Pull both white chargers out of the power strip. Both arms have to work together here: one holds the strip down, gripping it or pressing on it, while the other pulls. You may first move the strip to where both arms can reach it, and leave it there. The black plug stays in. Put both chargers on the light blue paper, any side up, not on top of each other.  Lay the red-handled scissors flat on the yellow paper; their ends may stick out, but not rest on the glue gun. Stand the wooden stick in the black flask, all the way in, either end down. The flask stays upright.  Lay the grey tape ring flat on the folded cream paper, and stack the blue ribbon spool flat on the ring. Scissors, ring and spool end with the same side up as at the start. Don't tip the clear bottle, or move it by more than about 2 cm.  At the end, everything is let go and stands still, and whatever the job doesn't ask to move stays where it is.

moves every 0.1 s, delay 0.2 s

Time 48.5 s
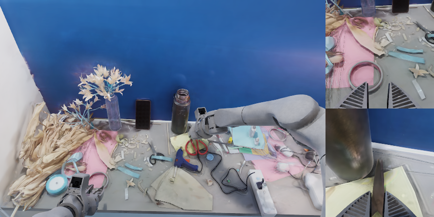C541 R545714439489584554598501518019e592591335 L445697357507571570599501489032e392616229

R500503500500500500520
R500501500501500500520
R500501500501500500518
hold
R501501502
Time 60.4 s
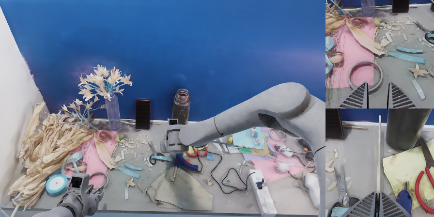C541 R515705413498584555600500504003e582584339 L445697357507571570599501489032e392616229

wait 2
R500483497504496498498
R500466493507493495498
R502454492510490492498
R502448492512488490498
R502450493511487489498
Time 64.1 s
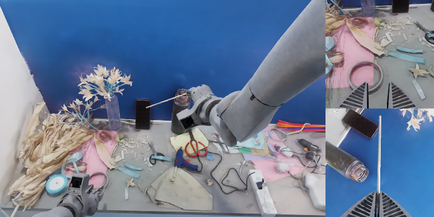C541 R529620411483543588446421529003e563509301 L445697357507571570599501489032e392616229

R510481506507493483498
R511482506507493482498
R511482506507493481498e501497495
R511481506507493482498e508498497
R511480506507494483498
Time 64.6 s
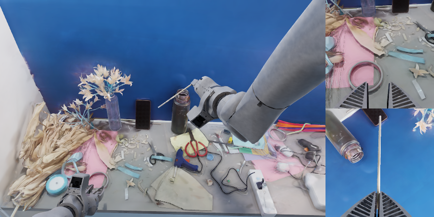C541 R533611414483538591421439511003e560506296 L445697357507571570599501489032e392616229

R510483507507494482498
R508484508507493482498e497500499
R506489510507493482498e501503506
R507492513507495483498
R503499512506496484498
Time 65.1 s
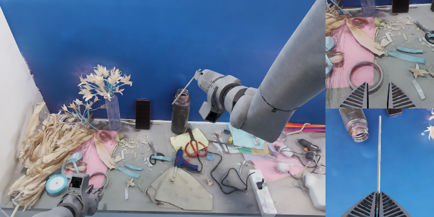C541 R535602417481532593406466493003e559505294 L445697357507571570599501489032e392616229

R500501511505496486498e496508514
R500502510504497489498e505507515
R503501509503499493498
R501501507503498494498
R501501506503498494498e504505509
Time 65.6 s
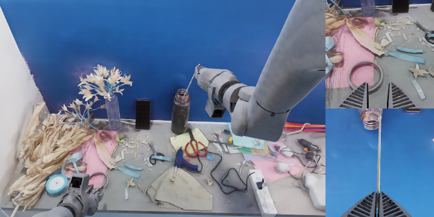C541 R536601422482528594402489484003e556508299 L445697357507571570599501489032e392616229

R499502506502498493498e507504509
R502501507502499494498
R502500505502499496498
R501500503
Re505501503
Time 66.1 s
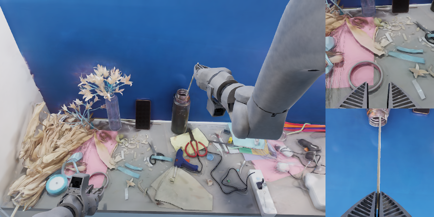C541 R535602425482527595402499481003e556510302 L445697357507571570599501489032e392616229

Re506501503
R503500501
R503501500
R501501500
hold
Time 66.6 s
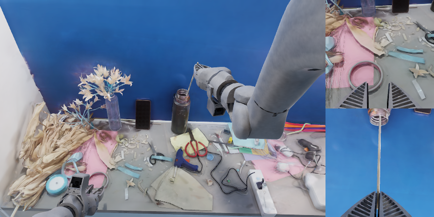C541 R535601425481526595402501481003e557510303 L445697357507571570599501489032e392616229

hold
hold
hold
hold
R498499511
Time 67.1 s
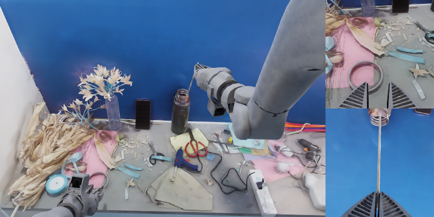C541 R535602425482526595402501481003e557511303 L445697357507571570599501489032e392616229

R496499521
R495503525
R494506526e514509516
R494514523498500500498e519511519
R500520520496501501498
R498527517495501500498
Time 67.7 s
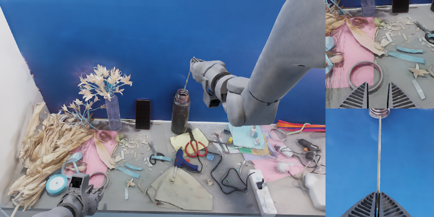C541 R533602436481526595402502480003e559514308 L445697357507571570599501489032e392616229

R497528515496500499498
R496533515495500499498e515517520
R496535515493500499498e521518520
R497536516492501500498
R495536515491500499498
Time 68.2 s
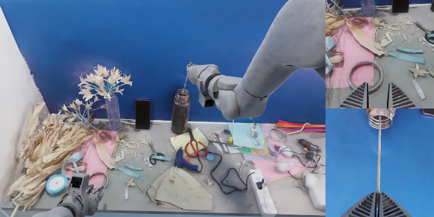C541 R532614445482532593402502481003e563521317 L445697357507571570599501489032e392616229

R495526509494499499498e514514512
R497526509493500498498e519515512
R498533511490501499498
R498526508493500500498
R496527506492500499498
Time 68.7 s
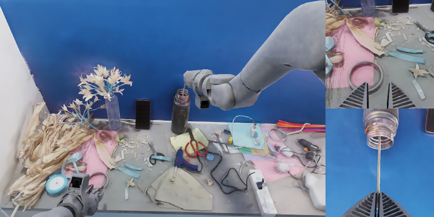C541 R531629452484544588402502481003e570529324 L445697357507571570599501489032e392616229

R495534507488499498498e514520512
R495526504491499499498e519519511
R503523504492501499498
R499525504491501499498
R496523504492500499498e508521510
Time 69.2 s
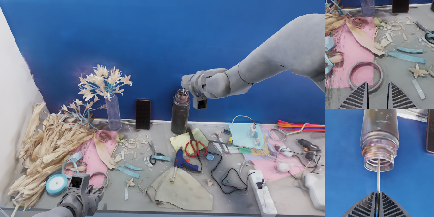C541 R530640455484556581402502480003e574536328 L445697357507571570599501489032e392616229

R496517501494500500498e513520508
R502515501496501500498
R500514500
R497512499
R497509499e510512504
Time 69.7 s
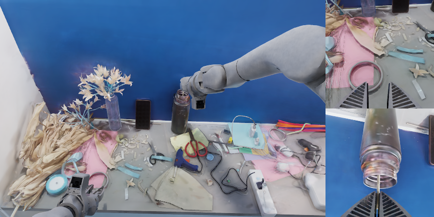C541 R530650458486565575402501481003e578544332 L445697357507571570599501489032e392616229

R497505500e512513503
R502507499
R500508498
R498506499
R497504500
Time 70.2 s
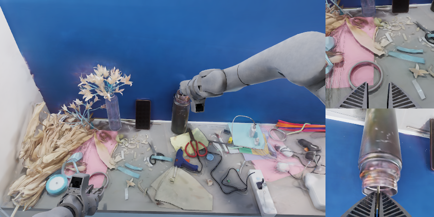C541 R530654457486565575402501481003e580549334 L445697357507571570599501489032e392616229

R497502501499500500514e506507502
R498500501499500500507e506506501
R501502499499500500505
R499501498
R499501498
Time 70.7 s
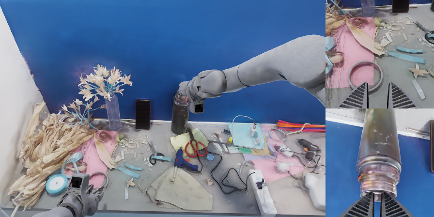C541 R529656458486566574402501481010e582551334 L445697357507571570599501489032e392616229

hold
hold
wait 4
R500488498 L503507512
R501476495 L505515525
R501480498 L501508522
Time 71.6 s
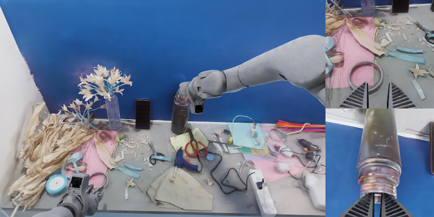C541 R530656457486566574402502480010e582551334 L445698358507571570599501489032e392617230

R511485493 L501507524
R520486485e524487487 L505516526
R523482486e527488485 L502513531
R524483485 L499510526
R527485483 L498510519
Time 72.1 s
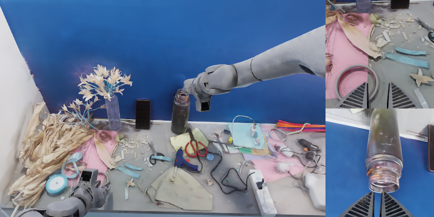C541 R534648451486567573402502479010e588544329 L449706368508572569599500488032e393624241

R528486484 L499511514
R526485484e530493479 L499509510
R528484483e534496477 L499508507
R527488482 L499507504
R526489483 L499507501
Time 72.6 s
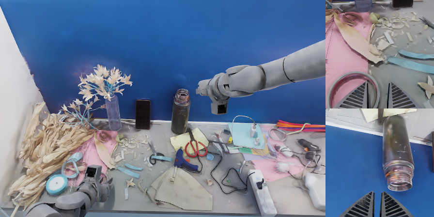C541 R547643442486566574402502479010e600538320 L449712375507571570599501489032e394629248

R523489485 L499507498
R514491491e523508485 L499505497
R505495497e516512493 L499503498500500500469
R503501499 L499501499500500500469
R501503499 L499501500500500500489
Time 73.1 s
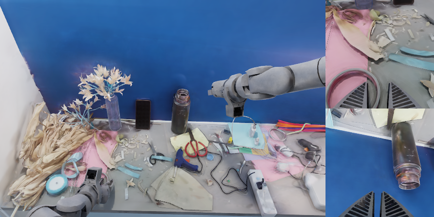C541 R556638435486566574402502480010e611537311 L449715375507571570599501489022e395629248

R500502500
hold
hold
L499491500
L499484500
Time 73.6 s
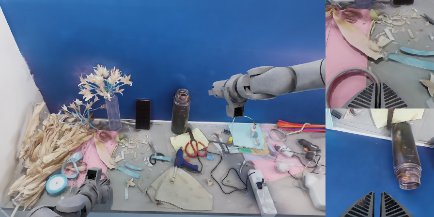C541 R557638435486566574402501480010e613538311 L449715375508571570599500489005e395629248

L502484498
Re509512499 L502492498e502501496
Re511514499 L502493498e502502497
R504503499 L502491499
L502491499
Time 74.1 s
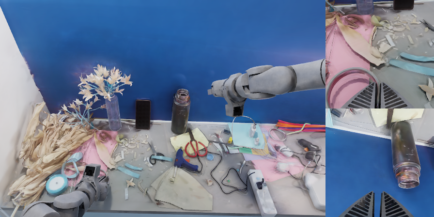C541 R556638435486566574402502480010e614540311 L448710375507571570599501489005e394628247

L502493499
Re508511499 L502494499
Re509512499 L502495499
R502503499 L502494499
L502494499
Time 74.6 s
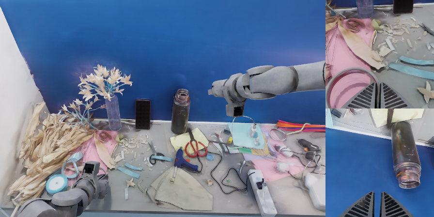C541 R556638435486566574402501480010e616543311 L448706375507571570599501489005e394628247

L502496499
L502498499
L502499499
L502500499
L502500499
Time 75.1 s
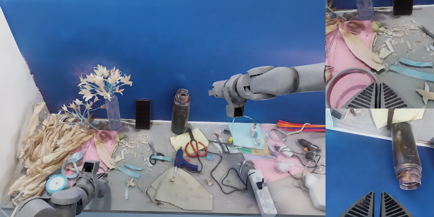C541 R557638435486566574402501480010e617544310 L448704375507571570599501489005e394628247

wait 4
L515498497500503500496
L530496494500507500496
L527495496500506500496
L526495497501506500496
L532496495501507500496
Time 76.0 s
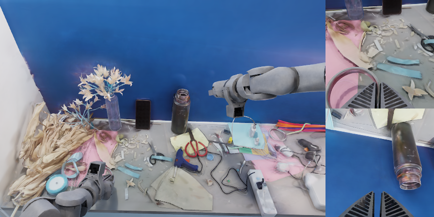C541 R557638435486566574402501480010e617544310 L455704373511571569599500484005e394629248

L534495495501508501496
L520495499501506501496
L520496500501506501496
L529499496501507501496e506509511
L533498496501508501496e508511512
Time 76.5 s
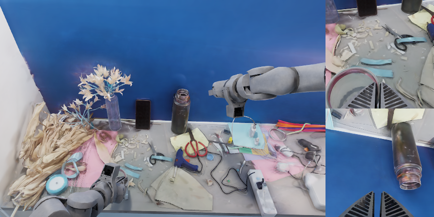C541 R557638435486566574402501480010e617544310 L471702369520571567596499472005e395631252

L523497499501506500496
L522497500501506500496
L530499497501507501496
L534498497501508501496
L521496501502505500496
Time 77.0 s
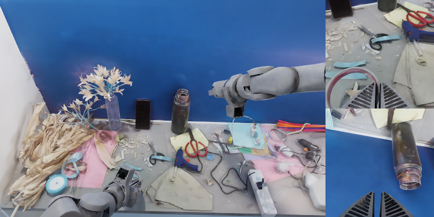C541 R557638435486566574402501480010e617544310 L485703366528572564592499460005e398634257

L521497501502505500496
L530499496501507500496
L534498497501508501496
L521498501501506501496
L521498502501505501496
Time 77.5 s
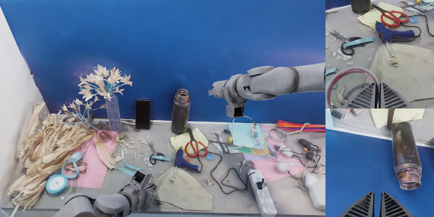C541 R557638435486566574402501480010e617544310 L501703362536571560586499449005e401638264

L529501498501507501496
L533499498501508500496
L521498501501505500496
L521499501501505500496
L529502497501507501496e510502523
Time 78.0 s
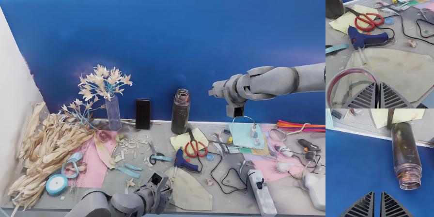C541 R557638435486566574402501480010e617544310 L516703359543571555579500439005e407642273

L534501498501508501496e512502527
L519498504501504500496
L516503502501503500496
L520511497500503500496
L519509500501503500496
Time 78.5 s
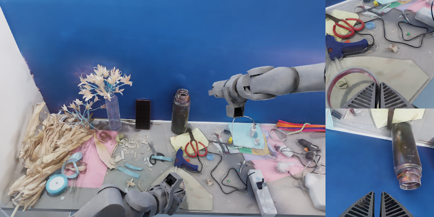C541 R557638435486566574402501480010e617544310 L529704357548571551572500431005e412644281

L512505503
L507506504
L506508503e501499506
L505509502e501498505
L502507503
